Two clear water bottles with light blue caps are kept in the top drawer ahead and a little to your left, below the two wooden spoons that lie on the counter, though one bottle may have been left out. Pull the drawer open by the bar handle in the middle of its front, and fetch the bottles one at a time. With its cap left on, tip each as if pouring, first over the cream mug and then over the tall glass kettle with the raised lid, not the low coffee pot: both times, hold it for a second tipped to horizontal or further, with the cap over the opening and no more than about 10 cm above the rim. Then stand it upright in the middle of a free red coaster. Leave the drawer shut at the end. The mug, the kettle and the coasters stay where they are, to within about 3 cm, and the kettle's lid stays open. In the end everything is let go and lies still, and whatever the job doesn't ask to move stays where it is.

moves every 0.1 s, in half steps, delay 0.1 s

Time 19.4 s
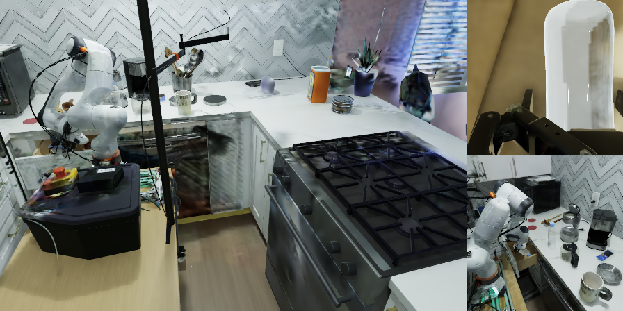C530 R261734612464591482449497586088e333580619

hold
hold
hold
hold
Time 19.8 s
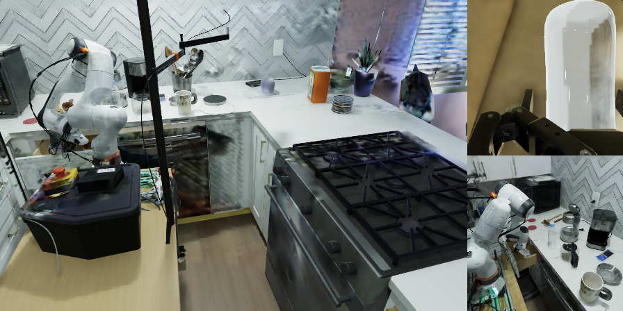C530 R260734612463591482449497586088e333581620

hold
R501498502500500500460
R500498500500500500460
R500498500499500498460
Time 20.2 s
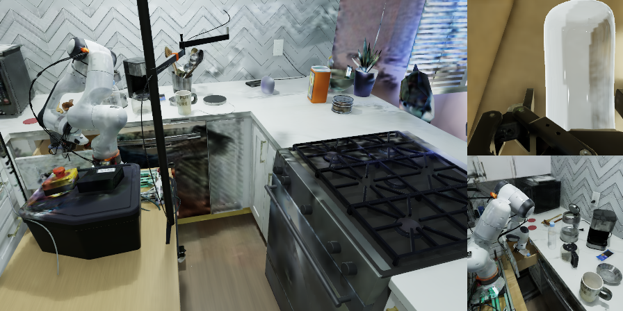C530 R260734612463591482449497586075e333581620

R500498500499500498460
R500498500499500498460
R502498499500500500460
R502498499500500500460
